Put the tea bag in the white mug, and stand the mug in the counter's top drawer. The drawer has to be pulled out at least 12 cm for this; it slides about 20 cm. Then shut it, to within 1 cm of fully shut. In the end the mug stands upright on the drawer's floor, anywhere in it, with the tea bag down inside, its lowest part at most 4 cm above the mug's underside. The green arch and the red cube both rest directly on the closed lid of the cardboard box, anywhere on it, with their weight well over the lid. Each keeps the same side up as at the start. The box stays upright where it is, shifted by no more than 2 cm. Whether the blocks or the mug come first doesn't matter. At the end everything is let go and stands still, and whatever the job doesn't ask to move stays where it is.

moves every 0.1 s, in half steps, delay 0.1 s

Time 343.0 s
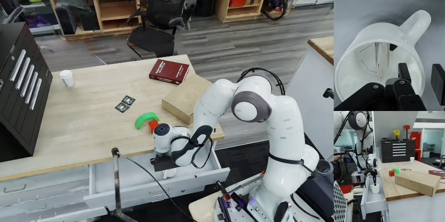C549 R492785395501600500402501478026e570634384

R494502499
R494500499
R497462500
R498426501504500502500
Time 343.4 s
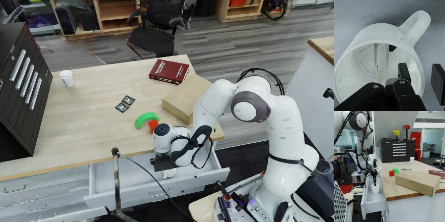C549 R492785395500600500402500479026e570634384

R505396465517500505500
R517376429529500504500
R537398377539500504500
R549424342544502503500
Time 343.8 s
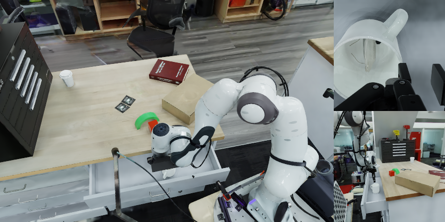C549 R487775391496600507403498478026e572629377

R560454330545504505500
R561472337546504506500
R552518386548506508500
R540558429549506509500
